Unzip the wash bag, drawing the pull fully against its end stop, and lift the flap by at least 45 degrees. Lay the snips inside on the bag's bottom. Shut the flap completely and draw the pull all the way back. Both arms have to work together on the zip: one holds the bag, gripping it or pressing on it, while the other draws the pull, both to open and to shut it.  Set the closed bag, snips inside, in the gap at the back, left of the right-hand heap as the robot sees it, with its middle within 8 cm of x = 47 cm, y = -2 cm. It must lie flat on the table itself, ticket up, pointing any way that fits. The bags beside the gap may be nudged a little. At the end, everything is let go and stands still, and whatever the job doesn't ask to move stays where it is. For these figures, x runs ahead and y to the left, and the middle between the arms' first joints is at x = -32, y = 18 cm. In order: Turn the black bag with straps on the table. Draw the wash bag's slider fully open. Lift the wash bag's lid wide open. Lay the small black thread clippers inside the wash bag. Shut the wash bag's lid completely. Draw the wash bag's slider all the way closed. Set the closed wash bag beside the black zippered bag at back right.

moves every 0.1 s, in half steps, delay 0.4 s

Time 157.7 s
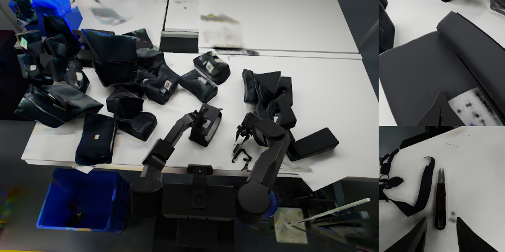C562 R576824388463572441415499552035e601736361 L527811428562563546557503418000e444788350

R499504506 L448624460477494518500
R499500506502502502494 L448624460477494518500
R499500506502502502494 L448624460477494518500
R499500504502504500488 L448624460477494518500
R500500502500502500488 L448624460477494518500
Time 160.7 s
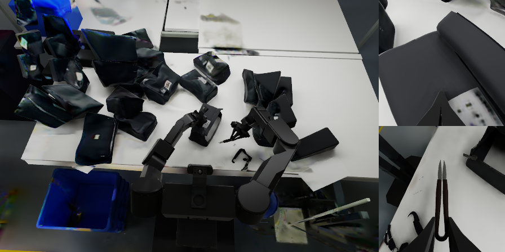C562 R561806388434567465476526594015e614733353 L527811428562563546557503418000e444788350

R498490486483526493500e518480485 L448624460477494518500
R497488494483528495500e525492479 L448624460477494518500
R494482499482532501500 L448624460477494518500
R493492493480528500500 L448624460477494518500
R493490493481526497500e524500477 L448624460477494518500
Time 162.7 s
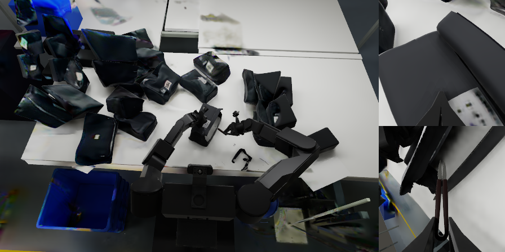C562 R551801396428569505569570518015e627726341 L527811428562563546557503418000e444788350

R485478507495516505500 L448624460477494518500
R485486505486524502500e497560484 L448624460477494518500
R480490500491516506500 L448624460477494518500
R467490498491514506500 L448624460477494518500
R475484506486522500500 L448624460477494518500
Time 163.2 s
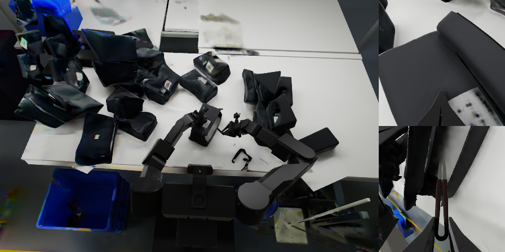C562 R549800396431571512570570489015e629738336 L527811428562563546557503418000e444788350

R474482504493514505500 L448624460477494518500
R475490498e489532498 L448624460477494518500
R492490499e495516497 L448624460475494519500
R492490501 L448624460477494518500
R492492499 L448624460477494518500
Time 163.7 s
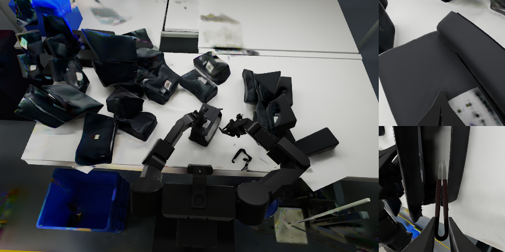C562 R548800398434573517566567466015e628749333 L527811428562563546557503418000e444788350

R492494499 L448624460477494518500
R494496499 L448624460477494518500
R496496501 L448624460477494518500
R498496500 L448624460477494518500
L448624460477494518500
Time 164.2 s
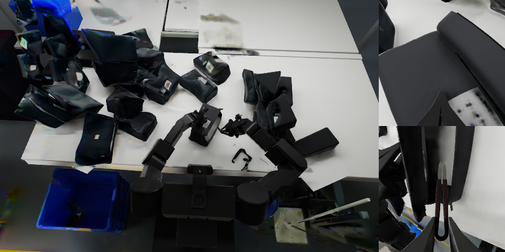C562 R547799398433572517564568465015e627753333 L527811428562563546557503418000e444788350

L448624460477494518500
L448624460477494518500
L448624460477494518500
L448624460477494518500
L448624460477494518500
R482522511500500500490 L448624460477494518500
R465544520 L450624460477494518500
R462548517e458556515 L448624460477494518500
R470564513494502499490e455568508 L448624460477494518500
R467564518492504503490 L448624460475494519500
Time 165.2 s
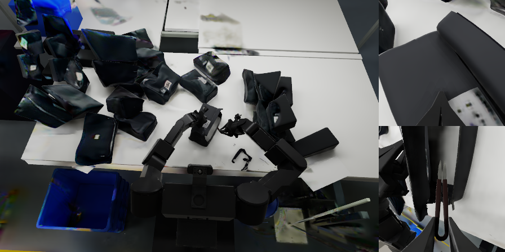C562 R545799398433572517565569466015e626754333 L527811428562563546557503418000e444788350

R475550519494504501490 L448624460477494518500
R482540515e466540504 L448624460477494518500
R490542514e467542500 L448624460477494518500
R475546506492504503490 L448624460477494518500
R478546512 L448624460477494518500
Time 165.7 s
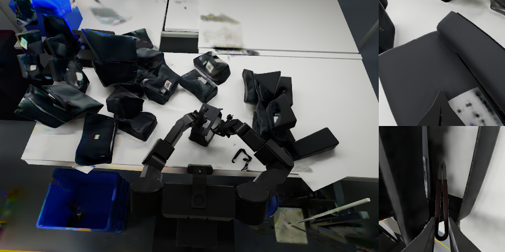C562 R535809402432571517564569468015e617765337 L527811428562563546557503418000e444788350

R493532507 L450624460477494518500
R500524502 L450624460477496518500
R502516498496500499514 L450624460477496518500
R502516498496500499509 L450624460475494519500
R502514498498500498507e495510495 L450624460475494519500
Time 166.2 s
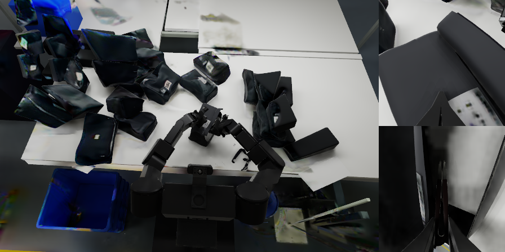C562 R530815406432571518564569467015e610771339 L527811428562563546558503418000e444788350

R502508498e495510495 L452624460477496518500
R497510496 L452624460477496518500
R499508496 L452624460475496519500
R502506498 L452626460475496519500
R502504498 L452624460477496518500
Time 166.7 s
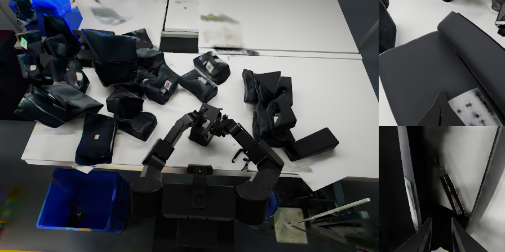C562 R530817407433572517565568467023e609772340 L527811428562563547558503419000e444788350

R524478486 L452624460477496518500
R546450476 L452624460475496519500
R562428471 L452624460475494519500
R575424477506502499500 L452624460475494519500
R543446488e534488474 L454624459475496519500
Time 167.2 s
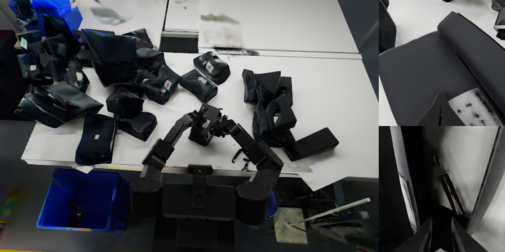C562 R530817406433572516565568466023e610772339 L527811428562563547558503419000e444788350

R514472498e508502488 L454624459477496518500
R498490498 L452624460475496519500
R492498491 L452624460475496519500
R495496493 L452624460475494519500
R495494495 L452624460475494519500
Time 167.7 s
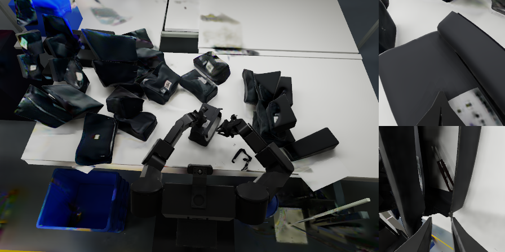C562 R542805401433572517564568465023e619768333 L527811428562563547558503419000e444788350

R497496496 L452624460475496519500
L454624459475496519500
L452624460477494518500
L452624460475496519500
L452624458475496519500
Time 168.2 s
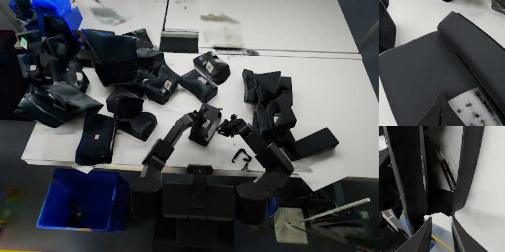C562 R541804401432572517564569466023e619768333 L527811428562563547558503419000e444788350

R517492526505506495477 L452624460477494518500
R531482551509512494477 L452624460475496519500
R532478555509512494491 L454624457475496519500
R538470568513516494500 L452624460477494518500
R539468574515516493500 L452624460477496518500
R536472565511514494500 L454624457475496519500
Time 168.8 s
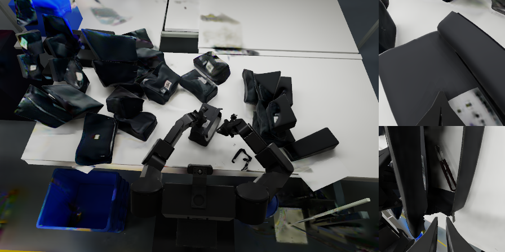C562 R542805401433572518565568466005e619768333 L527811428562563547558503419000e444788350

R514468567508510497500 L452624460475494519500
R495462574504506499500e464484547 L452624460477496518500
R487464567e462484547 L452624460477496518500
R470474560 L452624460475494519500
R465488557 L452624460475496519500
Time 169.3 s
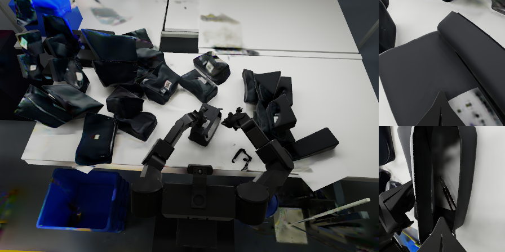C562 R549800414439574530565568465000e617765337 L527811428562563547558503419000e444788350

R467490546 L454624459475496519500
R458504540 L452624460475494519500
R463520543 L452624460475494519500
R473518531 L454624459477496518500
R485522519 L454624457477496518500
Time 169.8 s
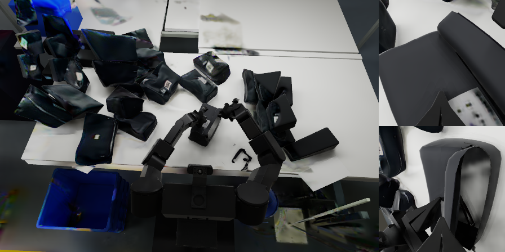C562 R541795427439573532564569465000e608763346 L527811428562563547558503419000e444788350

R505530519 L452624460475496519500
R513544514 L452624460475496519500
R507548507 L452624460477494518500
R510538496 L452624460477494518500
R519526495 L452624460475496519500
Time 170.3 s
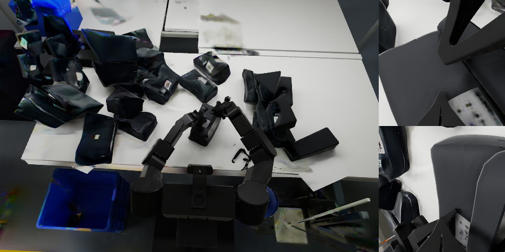C562 R532799432438572532563570466000e600764352 L527811428562563547558503419000e444788350

R531512493 L454624457475496519500
R539506489 L452624460475494519500
R552506485 L452624460477496518500
R558508484e533512470 L454624459477496518500
R545510488e523512478 L452624460475494519500
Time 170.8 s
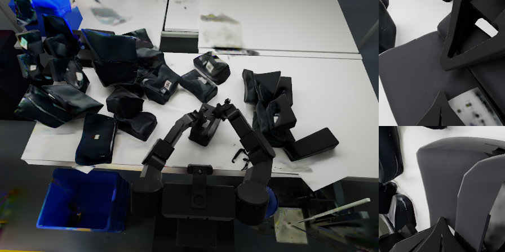C562 R533806432439572532563569465000e599766351 L527811428562563547558503419000e444788350

R535516492 L452624460475496519500
R533518492 L452624460477496518500
R533516492 L452624460475494519500
R530520495 L452624460475494519500
R524520498 L454624459477496518500
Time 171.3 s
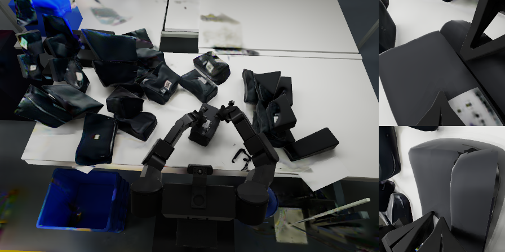C562 R539806429439572533564569466000e604768346 L527811428562563547558503419000e444788350

R520522500 L454624459477496518500
R522518500 L452624460475494519500
R523522502 L452624460475496519500
R523526502 L454624459477496518500
R525528502497504496500 L452624460477494518500
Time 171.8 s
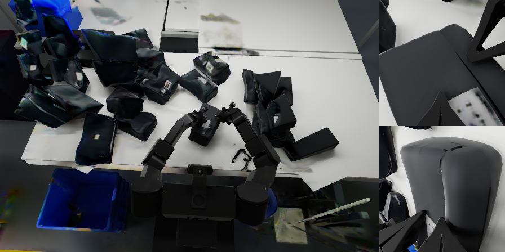C562 R541808427438572532564570467000e605769345 L527811428562563547558503419000e444788350

R523526502497504496500 L452624460475496519500
R522524500495506497500 L454624457475496519500
R522524500495506495500 L452624460475494519500
R520522500495504497500 L452624460477496518500
R520522500495504497500 L454624459477496518500
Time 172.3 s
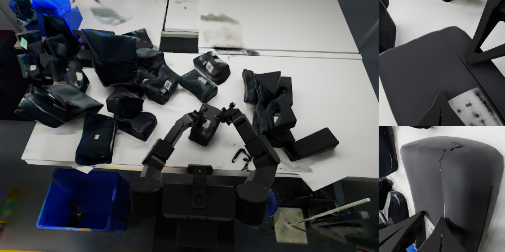C562 R540809428437571533563571469000e605770344 L527811428562563547558503419000e444788350

R520520500497506496500 L452624460475494519500
R518520499495504497500 L452624460475496519500
R518518499495504497500 L452624460477496518500
R520502497497504496500 L452624460477494518500
R524484496497504496500 L452624460475494519500
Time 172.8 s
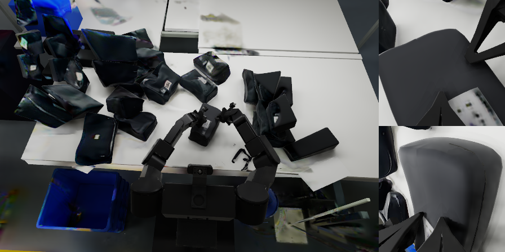C562 R541810428437571533563571468000e605770344 L527811428562563547558503419000e444788350

R531476482 L454624459475496519500
R538466473 L454624459477496518500
R530474450 L452624460477494518500
R509482434 L452624460475494519500
R497486438505496503500 L454624459475496519500
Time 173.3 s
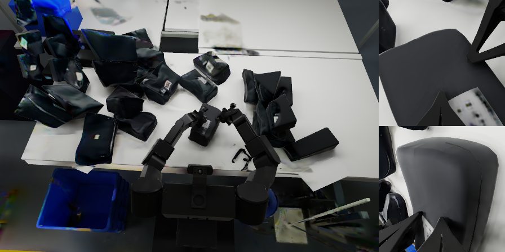C562 R542810427439573533564569465000e606770343 L527811428562563547558503419000e444788350

R487486439510496512500 L454624459477496518500
R479480441516496522500 L452624460477496518500
R483492436512496520500 L452624460475494519500
R485494436514498520500e509548423 L452624460475494519500
R481482438518498523500e506548416 L454624459477496518500
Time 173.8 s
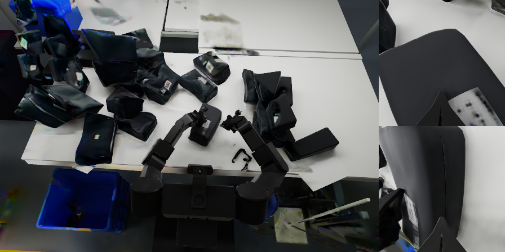C562 R548810414440573533564568464000e615773332 L527811428562563547558503419000e444788350

R481488440514498520500 L454624459477496518500
R481494440514498520520 L452624460475494519500
R484488444519500525520 L452624460475494519500
R491496447511500518515 L454624459477496518500
R493508459512500520500 L454624459477496518500
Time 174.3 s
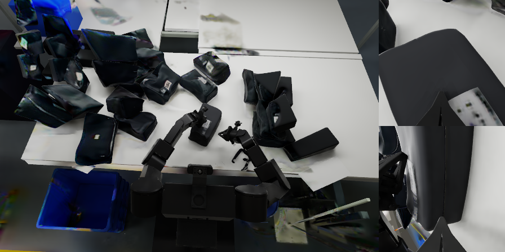C562 R544812397428558539550582471000e617785314 L527811428562563547558503419000e444788350

R492502475519498527500 L452624460475494519500
R502510487509502517500 L452624460475496519500
R496526490503502516500 L454624459477496518500
R484506499512500522500 L452624460477494518500
R487514498508502521500e464530480 L452624460475494519500
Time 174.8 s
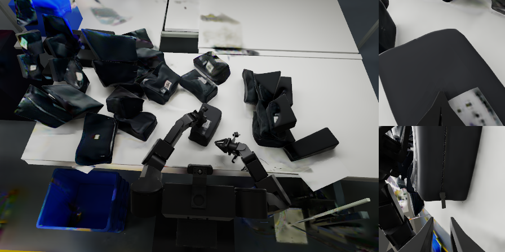C562 R539813385418536544533593484020e617792297 L527811428562563547558503419000e444788350

R488512502502502510500e472522491 L454624459475496519500
R488500514 L454624459477496518500
R485486517 L452624460477494518500
R483486517 L452624460475494519500
R483484521 L454624459475496519500
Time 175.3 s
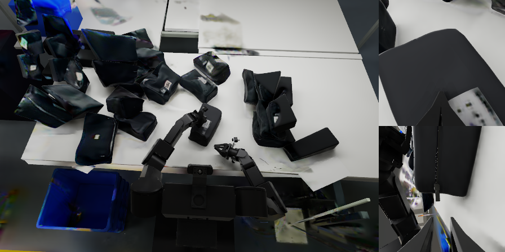C562 R538818381414522546520598490020e612796290 L527811428562563547558503419000e444788350

R481482522 L454624459477496518500
R485482521 L452624460477494518500
R489482516505498503500 L452624460475494519500
R495484515 L454624457475496519500
R495482515 L454624459477496518500
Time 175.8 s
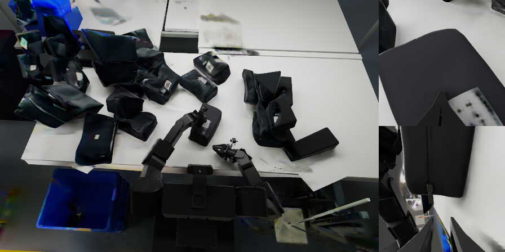C562 R535820382414522546519597488020e610798290 L527811428562563547558503419000e444788350

R495480515 L452624460477496518500
R492480514507500503500 L452624460475494519500
R495486509 L452624460475494519500
R496494503 L454624459477496518500
R501496504 L454624459477496518500
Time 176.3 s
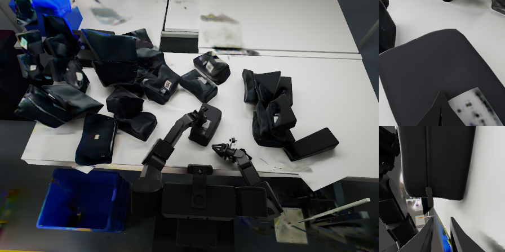C562 R534820383414522546519597488020e609799291 L527811428562563547558503419000e444788350

R500496502 L452624460475494519500
R500496502 L452624460475494519500
L454624459477496518500
L454624459477496518500
R493498505 L452624460475496519500
R488498510 L452624460475494519500
R484496511 L452624460477494518500
R485502509 L454624459477496518500
R489506506 L454624459475496519500
R491506506 L452624460475494519500
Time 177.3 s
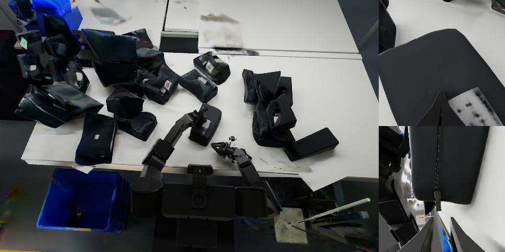C562 R533818384414520547518598491020e608799292 L527811428562563547558503418000e444788350

R490506504 L452624460477496518500
R492506503 L454624459477496518500
R494506503 L452624460475494519500
R498506500 L452624460475494519500
R500506500 L454624459477496518500
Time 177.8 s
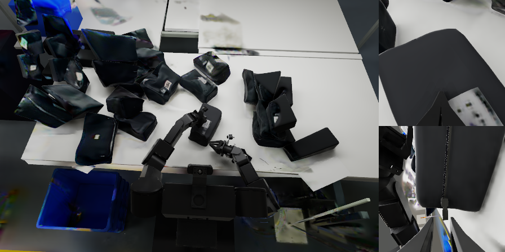C562 R530817386414519547517598491020e606800295 L527811428562563547558503418000e444788350

R500508500 L454624459477496518500
R500508500 L452624460475494519500
R500504500 L452624460475496519500
L454624459477496518500
L452624460477494518500
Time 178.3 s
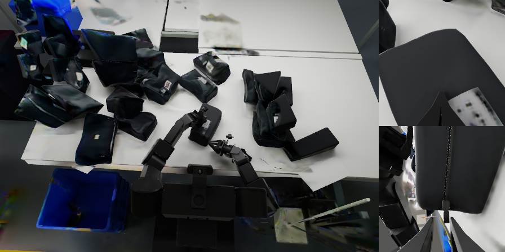C562 R529817387414519547517598491020e606800295 L527811428562563547558503418000e444788350

L452624460475494519500
R498500498500500500481 L454624459475496519500
R498500498500500500481 L454624459477496518500
R500498498500500500494 L452624460477494518500
R498498498500500500495 L452624460475494519500
R500498500500500500495 L454624459475496519500
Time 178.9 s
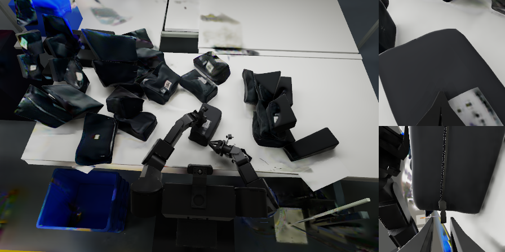C562 R529818387414520547518598490013e606800296 L526811428562563547558503418000e444788350

L454624459477496518500
R512498522 L452624460477494518500
R522500545 L452624460475496519500
R534500567 L454624457475496519500
R537500571 L452624460477494518500
R534502569 L454624459477496518500
R534500567 L454624459477496518500
R534500567 L454624459475496519500
